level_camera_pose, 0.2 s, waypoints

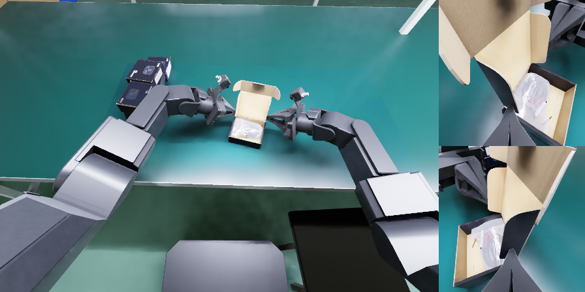R 161 491 385, -78 40 48, 55 10 83, 0. L 42 492 412, 83 53 19, 27 -8 -96, 0. Base. Camera 561, 0 87 50, 100 0 0
R540623346422540548555510583000 L511623353583553519527492404000 B500500500

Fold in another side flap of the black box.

hold
